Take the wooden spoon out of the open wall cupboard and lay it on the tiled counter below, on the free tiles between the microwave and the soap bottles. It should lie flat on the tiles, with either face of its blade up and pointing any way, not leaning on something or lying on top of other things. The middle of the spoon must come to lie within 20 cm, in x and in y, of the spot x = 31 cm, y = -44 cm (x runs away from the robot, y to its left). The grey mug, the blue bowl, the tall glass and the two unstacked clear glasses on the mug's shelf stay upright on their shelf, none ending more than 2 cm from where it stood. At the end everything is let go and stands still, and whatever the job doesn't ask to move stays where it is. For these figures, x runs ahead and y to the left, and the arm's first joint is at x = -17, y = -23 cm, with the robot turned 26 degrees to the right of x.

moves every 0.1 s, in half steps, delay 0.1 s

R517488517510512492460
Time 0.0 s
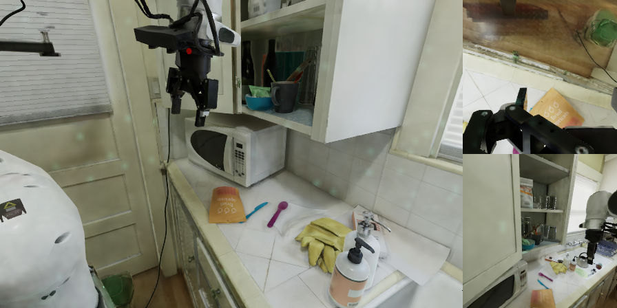C522 R472533374479598502430484570085e407468283

R534476537519524485460
R546464550527534479462
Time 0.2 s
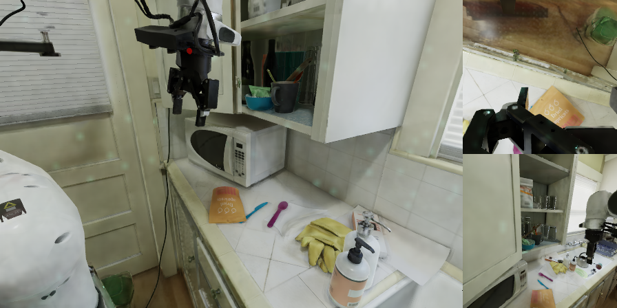C522 R474532376482598505432484571073e407468283

R548458552531538477471
R548456552533540475480
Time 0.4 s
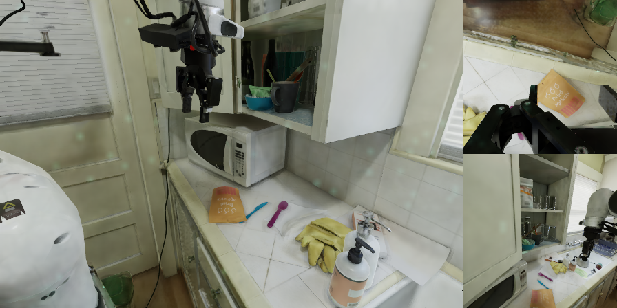C522 R479529381488598514437482576056e406468283

R546458552533542475489
R544460552533542475500
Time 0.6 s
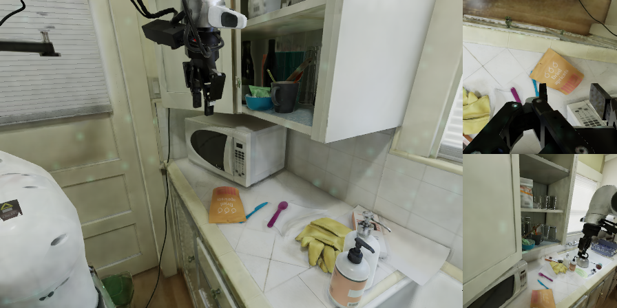C522 R483526385497597523444479580044e404469282

R544462552531544475500
R546462550531544475500
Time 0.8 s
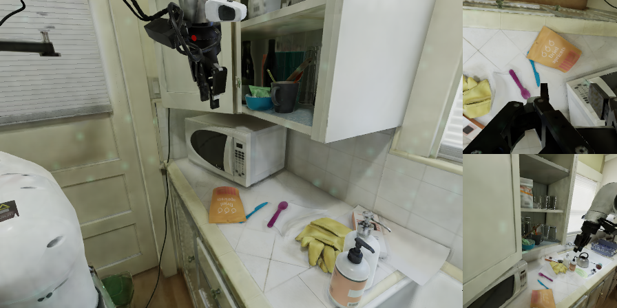C522 R487522390506595531451476583044e401470282

R548462550531542475500
R548464550533542475500
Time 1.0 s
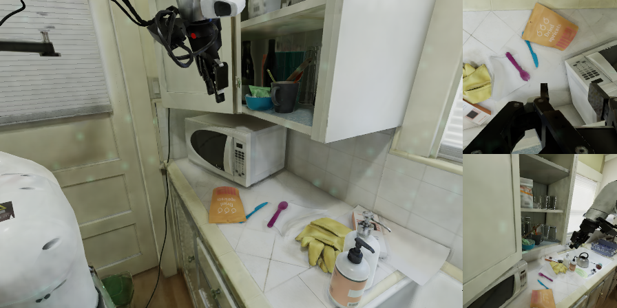C522 R491519394515591537458472586044e399471283

R550464548533542475500
R550464548533542477500
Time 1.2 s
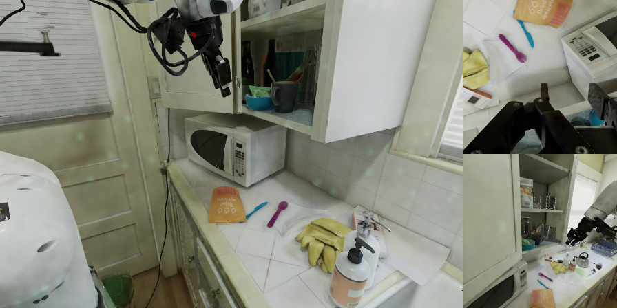C522 R495516399526587543464467587044e397471284

R550462546533542477500
R550462548533542477500
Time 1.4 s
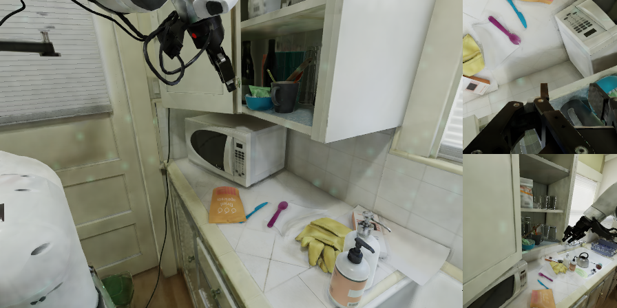C522 R499513403535581547471462588044e395472286

R552462548531542477500
R554464548531542477500
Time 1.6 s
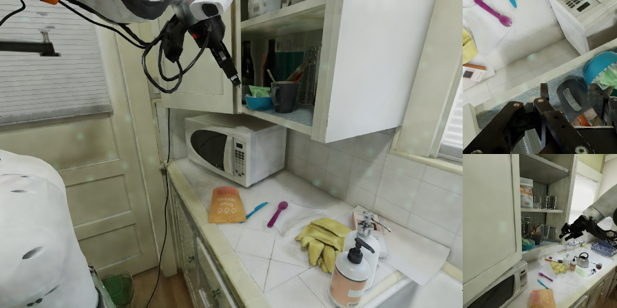C522 R503509407545574550477456587044e393472289

R556464550531542477500
R560466552531542477500
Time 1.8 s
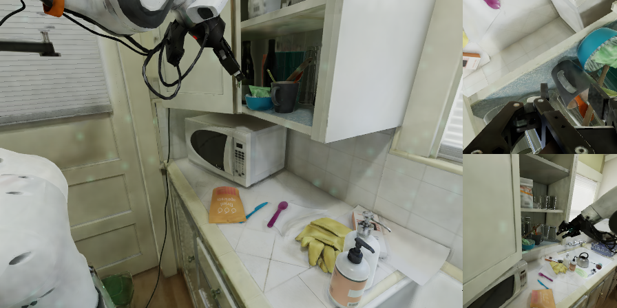C522 R507505412557565551484448584044e390472296

R560466552531542477500
R562464552529544475500
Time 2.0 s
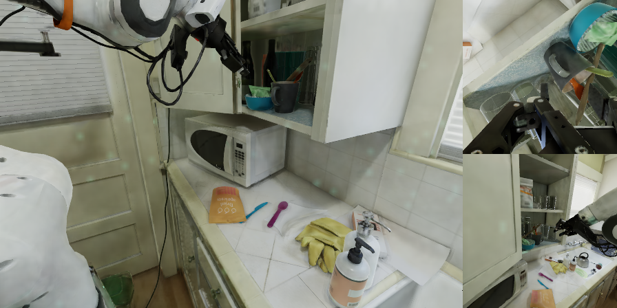C522 R510504415564559550488443581044e388472301

R564460551529544475500
R548468538519532481500
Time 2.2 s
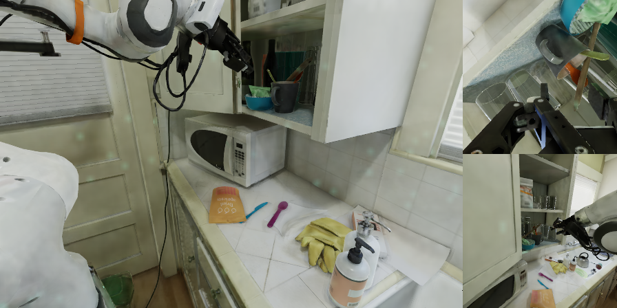C522 R514502419572551547493437578044e386474310

R543466534517528483500
R539462530517526483500
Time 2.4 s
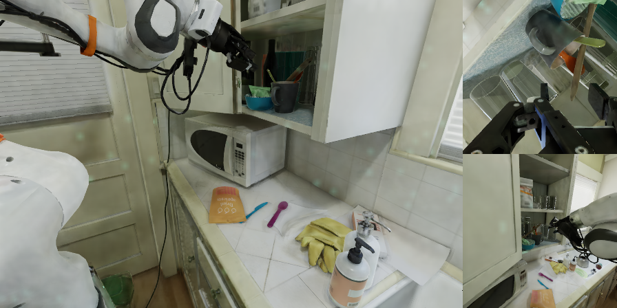C522 R518500422577546545496434575044e384475317

R535460531519526483500
R527470521513522485500
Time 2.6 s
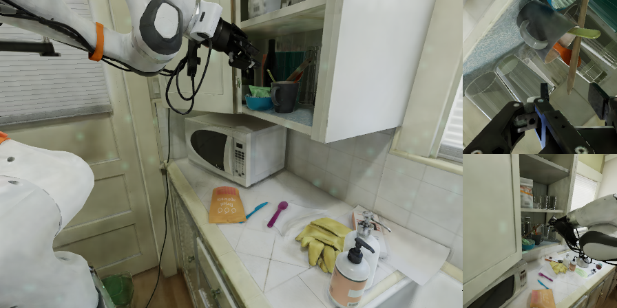C522 R520498425581541543498430571044e383477323

R525474517509520486500
R521474515510518488500
